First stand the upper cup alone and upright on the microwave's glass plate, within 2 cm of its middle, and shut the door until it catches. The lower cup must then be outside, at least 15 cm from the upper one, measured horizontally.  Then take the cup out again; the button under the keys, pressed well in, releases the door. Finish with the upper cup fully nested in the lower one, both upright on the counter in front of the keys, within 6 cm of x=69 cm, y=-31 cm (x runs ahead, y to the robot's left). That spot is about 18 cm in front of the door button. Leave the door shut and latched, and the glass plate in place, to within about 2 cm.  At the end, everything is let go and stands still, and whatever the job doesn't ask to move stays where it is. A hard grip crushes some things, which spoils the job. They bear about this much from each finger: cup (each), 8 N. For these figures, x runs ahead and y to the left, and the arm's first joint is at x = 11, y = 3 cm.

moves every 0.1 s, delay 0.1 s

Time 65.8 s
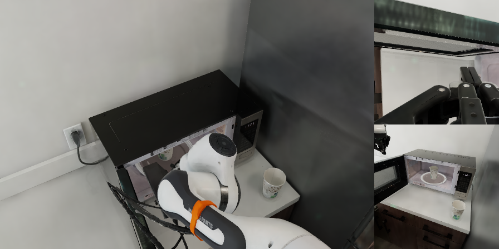C546 R478727383455588513456466583003e562649271

R471505464500495493490
R476505470499495494497
R473506474499496496498
R469507477499497497500
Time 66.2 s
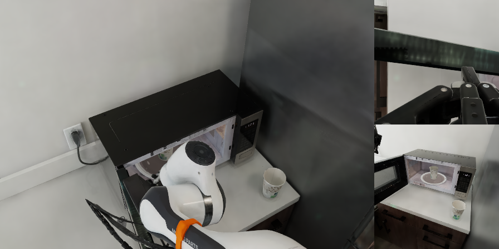C546 R469727375459590512452467581000e561649268

R462509478499498497500
R467509482499498498500
R468519486
R470528488
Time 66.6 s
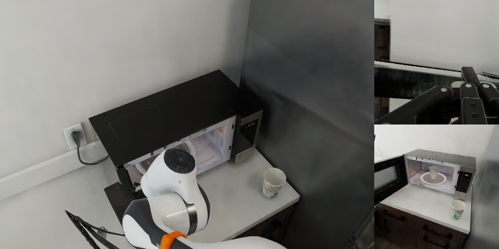C546 R459727369460591512451468581000e558649269

R470534489
R479538491
R489538494
R498535496
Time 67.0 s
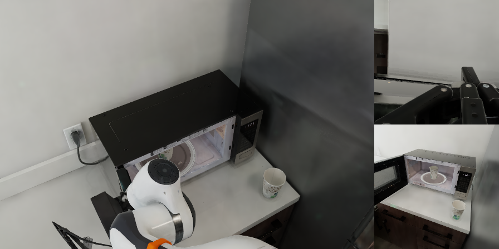C546 R451734367460591511451468581000e555648274

R503531496
R504527494
R503523493
R503520492
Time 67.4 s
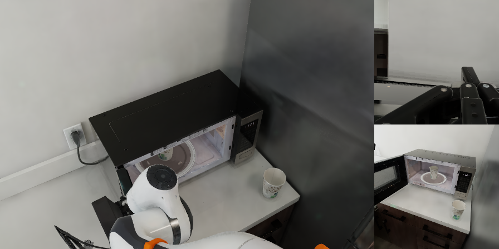C546 R451741368461591511451469582000e554648277

R503519492
R503519492500497500500
R503519492500497500500
R502517492500497500500
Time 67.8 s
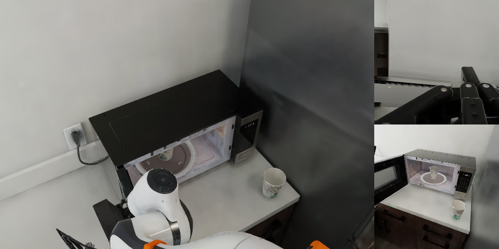C546 R451744368461592511452470582000e553648279

R502514492500497500500
R502511492501497500500
R502510492501497500500
R502509492501497500500
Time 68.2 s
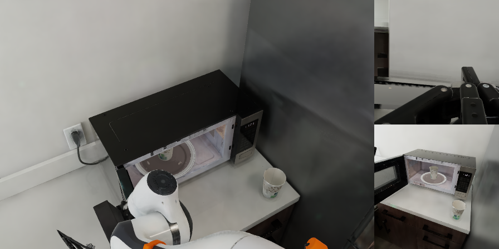C546 R451746369461592511452470582000e553648280

R503509492500497500500
R503508493
R503505496
R502501498
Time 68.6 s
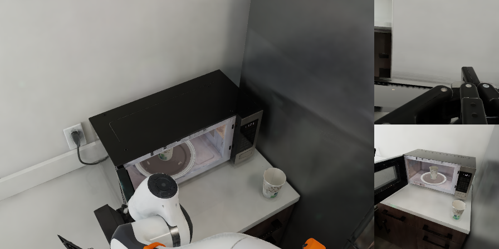C546 R452748367461592510450470581000e553648279

hold
R501498499
R501498500
R501498500
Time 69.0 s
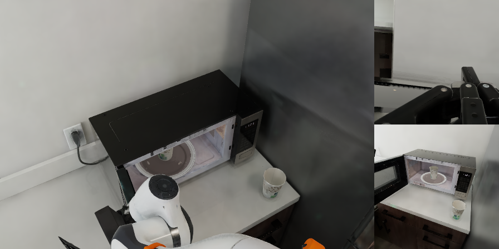C546 R452749367461592510449470581000e553648279

R501498500
hold
hold
hold
hold
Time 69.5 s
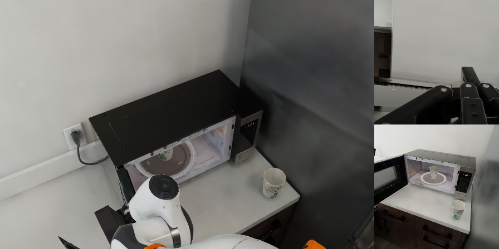C546 R452748367461591510449469581000e553648279

hold
R515501503500501500500
R529502506501502500500
R543503509501503500500
R538502508
R540500507501503501500
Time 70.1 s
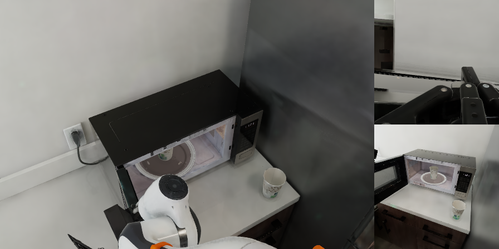C546 R458749368461591511452469582000e554648276

R545501507501503500500
R550502507501504501500
R541502504
R542503504500503500500
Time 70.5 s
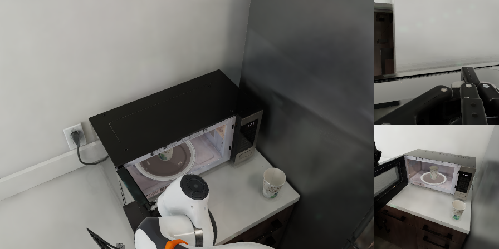C546 R470749372460590515456466583000e557649271

R543504505500503500500
R546502507500504500500
R537501506
R538500508499503501500
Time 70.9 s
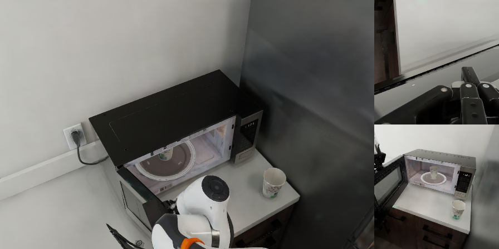C546 R482750375460590518460465585000e560650266

R539500510499502501500
R542500513499503501500
R534500510
R535501513499502501500
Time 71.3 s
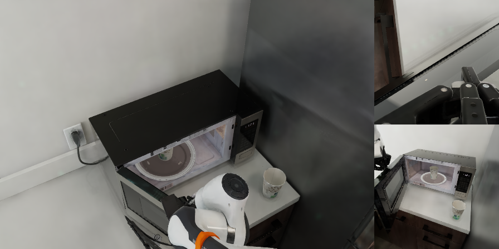C546 R493750379461589521464464586000e561651263

R535501515500502501500
R539500519500503501500
R531501515
R532501518499502501500
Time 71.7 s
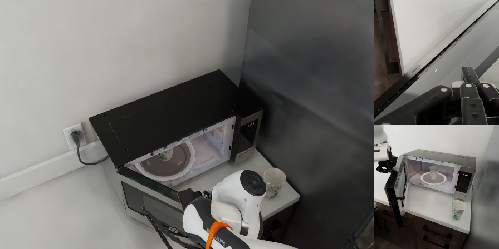C546 R504750384461589524468462587000e561651263

R532502521499502501500
R535502526499502501500
R528503523
R527503528498501501500
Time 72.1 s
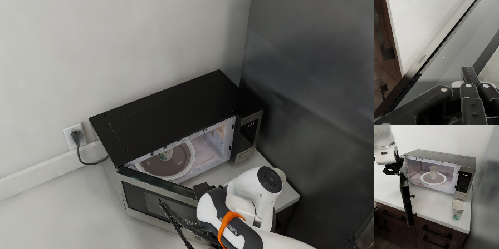C546 R514750389461588527472461588000e561651264

R527503533498502501500
R529503539498502501500
R524503534
R524504538499501500500
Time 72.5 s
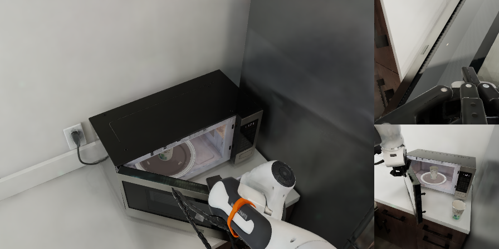C546 R522750396460587529475460588000e560649268

R524505541499501500500
R527505546499502500500
R522505540
R523506544499502500500
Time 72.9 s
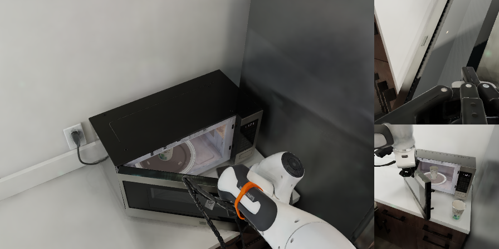C546 R529749404461587530478459589000e560648276

R523506546499502500500
R525506551499502500500
R520507544
R520508547499502500500
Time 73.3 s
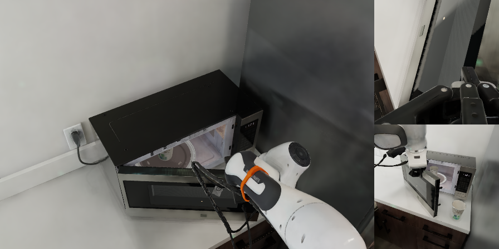C546 R536749414461586532481459589000e560647285

R519508549499502501500
R520507554499502501500
R517507546
R516508548499502500500
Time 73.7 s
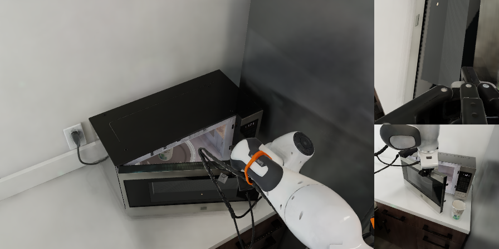C546 R541749425462586534484458589000e560647294

R515509550499502501500
R515508554
R513508546
R512509548499501501500
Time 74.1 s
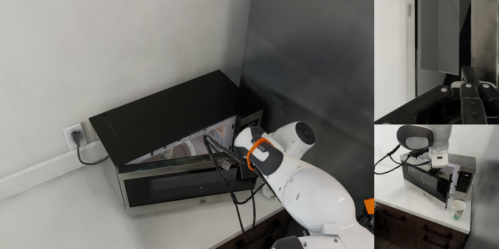C546 R544749436462585536487457589000e560649304

R511510550499502501500
R511509555
R509509546
R507510548498502501500
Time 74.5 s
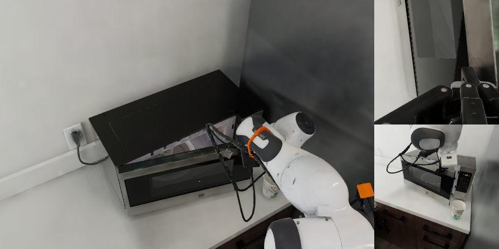C546 R547749448462585538489455589000e561651314

R505510551497502501500
R504510554497503501500
R499511557497502501500
R496512556497501500500
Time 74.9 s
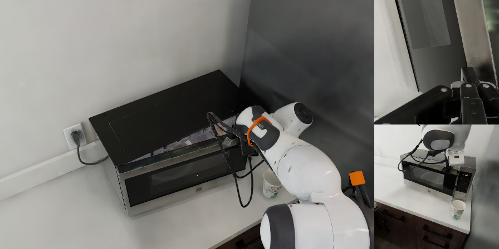C546 R548749460462584539491455589000e561655323

R493513552497500499500
R494514540496500498500
R495514534496500498500
R496513529496500497500
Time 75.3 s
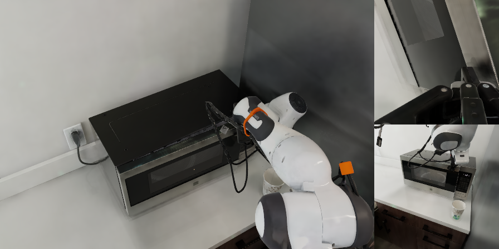C546 R545749472461583540493454589000e560660333

R497511527497500497500
R494510531498501497500
R493510534499501497500
R493510535500502497500
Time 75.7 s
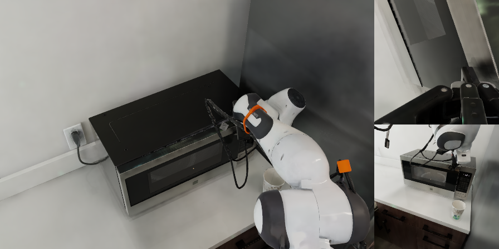C546 R545750473460584536491457590000e560662335

R493510536500502497500
R493511535500502497500
R494513531500502497500
R493512532501502497500
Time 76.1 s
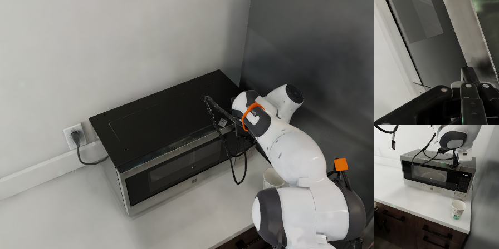C546 R544749476460584536491458590000e560664338

R493512531501502497500
R493512531502502497500
R493512531502502497500
R493512531502502497500
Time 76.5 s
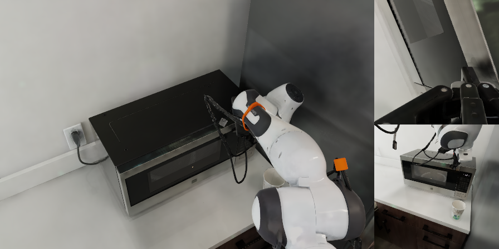C546 R544749476460585535491458591000e560664338

R493512531502502497500
R493512531502502497500
R493512531502502497500
R492512531502502497500
R493512531502502497500
R492512531502502497500
R493512531502502497500
R493512531502502497500
R493512531502502497500
R493512531502503497500
R492512531502503497500
R500500500500500500500
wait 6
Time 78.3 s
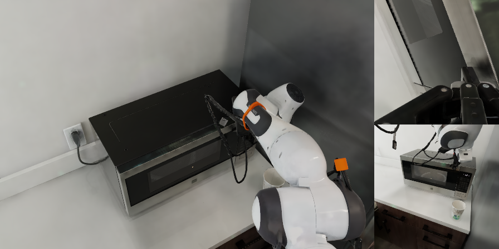C546 R544749476459584535491458590000e560664338

R499502500
R499502500
R499502500
R499502500
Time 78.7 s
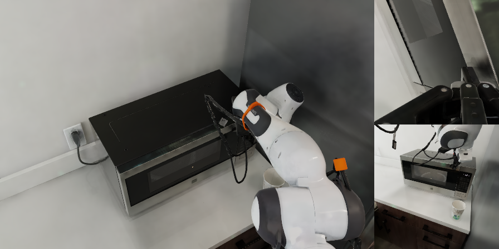C546 R544749476460585535491458590000e560664338

R511509493500501500500
R522516487500502499500
R534523481501504498500
R531519483501504498500
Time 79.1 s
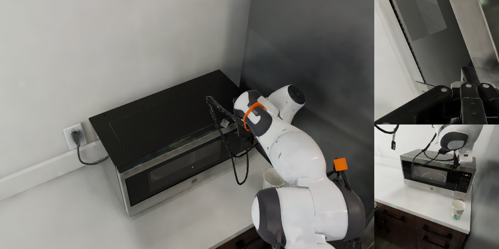C546 R547751475460584535492458590000e560664338

R528520485500509502500
R524520490498515506500
R521522494497520509500
R519523497496523511500
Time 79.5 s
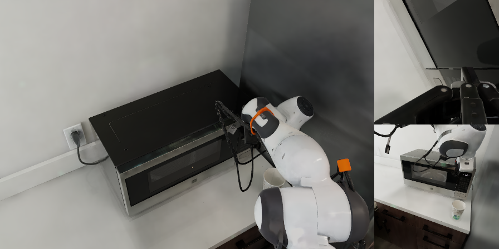C546 R555758473460583539505459591000e562664337

R517524500496524512500
R515524503495524512500
R515526506495525512500
R515527507494525512500
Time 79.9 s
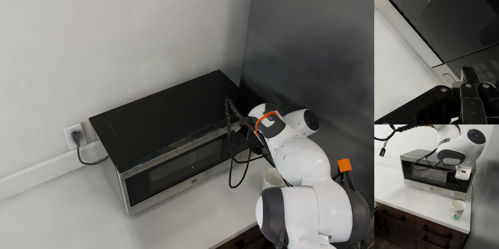C546 R558763472459579545527464589000e562664338

R515528508494525512500
R516528508494525513500
R516529509495525513500
R515530510495525513500
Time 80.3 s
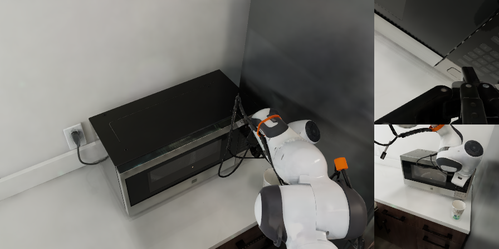C546 R561769474460576550552474581000e562666340

R514533511494525513500
R513536513494525513500
R511541518495523512500
R510545523496521511500
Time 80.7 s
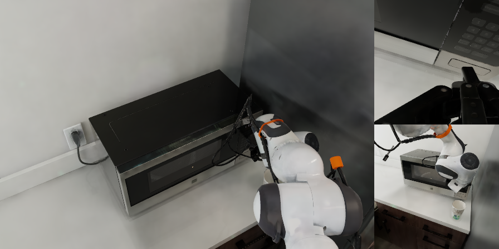C546 R564777475462574556572486568000e562670344

R509543525497518509500
R508540525497514507500
R507534524498511506500
R507528523499509504500
